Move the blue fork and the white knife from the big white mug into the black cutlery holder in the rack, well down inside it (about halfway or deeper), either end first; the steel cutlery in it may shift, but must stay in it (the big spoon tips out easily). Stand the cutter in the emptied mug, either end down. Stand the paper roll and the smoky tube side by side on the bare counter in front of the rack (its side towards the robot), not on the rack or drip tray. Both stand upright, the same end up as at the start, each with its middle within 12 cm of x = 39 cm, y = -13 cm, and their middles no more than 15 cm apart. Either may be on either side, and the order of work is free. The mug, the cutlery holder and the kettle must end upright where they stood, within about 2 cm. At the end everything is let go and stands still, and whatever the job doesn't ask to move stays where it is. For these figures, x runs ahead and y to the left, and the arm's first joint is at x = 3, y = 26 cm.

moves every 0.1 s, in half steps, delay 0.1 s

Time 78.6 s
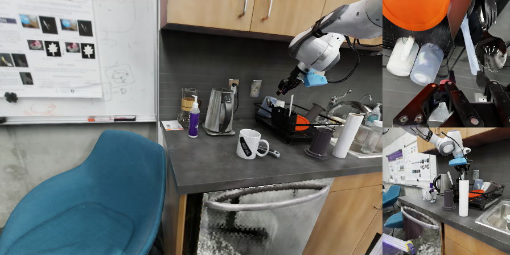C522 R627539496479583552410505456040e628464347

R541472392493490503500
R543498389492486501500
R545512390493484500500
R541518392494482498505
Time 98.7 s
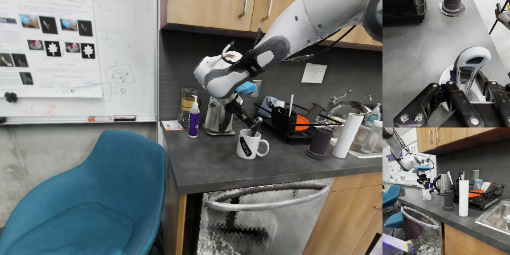C522 R573568429572569503505500400038e597474345

R500498500500498500523
R502498501500498500523
R502498501500500500514
R502500501500500500505
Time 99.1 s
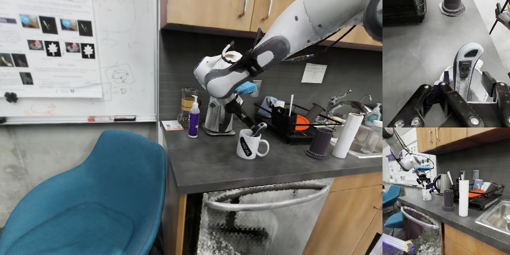C522 R573568429572569503505500400061e597474345

hold
hold
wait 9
R491474499500498507508
R481446499500498514508
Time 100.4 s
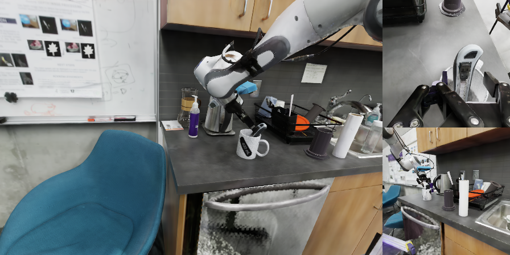C522 R573568429572569503505500400063e598473344

R470412498498500523518
R461384493498500530512
R464384489497500532517
R468394487497500529508
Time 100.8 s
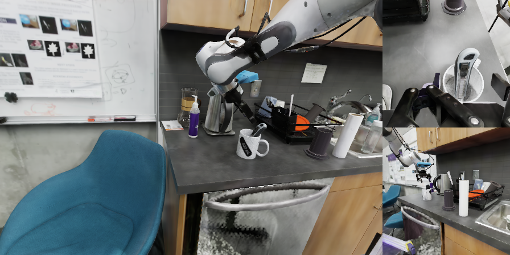C522 R568555430564577504506501400082e601470342

R480432486496500519506
R488468489498500510500
R492494490
R494506491
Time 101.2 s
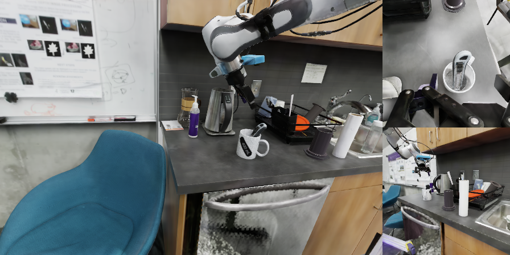C522 R566545429557582504506501400089e605467339

R496508492
R497508493
R499506494
R500504497
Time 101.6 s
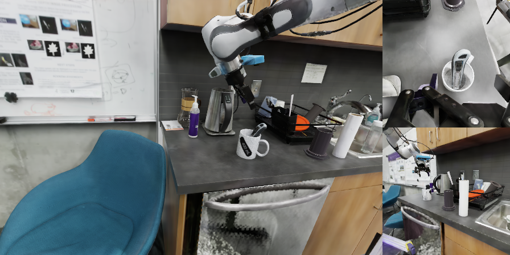C522 R566546429557582503506500400089e605467339

hold
hold
hold
hold
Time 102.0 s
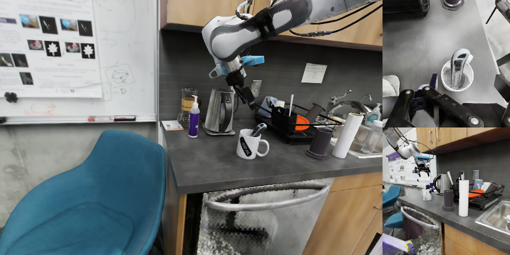C522 R566546429557582503506500400089e605467340

hold
hold
hold
hold
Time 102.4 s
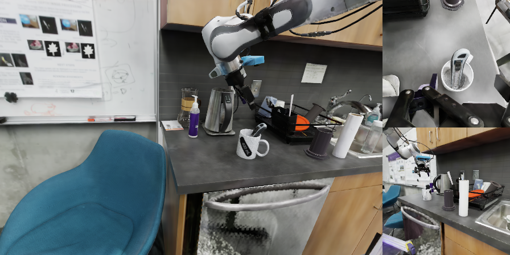C522 R565546429557582503506500400089e605467340

hold
hold
hold
hold
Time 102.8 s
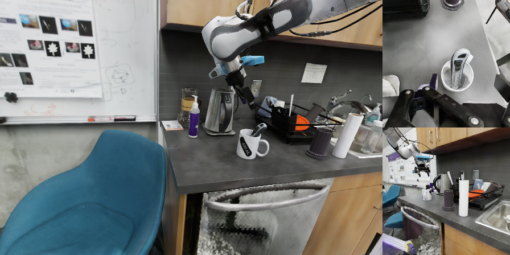C522 R565546429557582503506500400089e605467340

hold
hold
hold
hold
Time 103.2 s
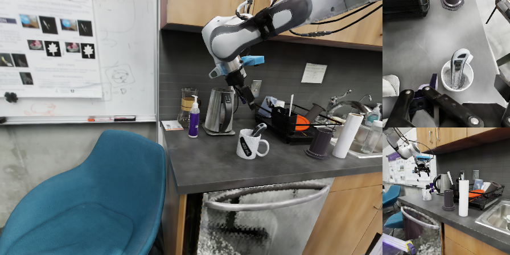C522 R565546429557582503506500400089e605467340

done
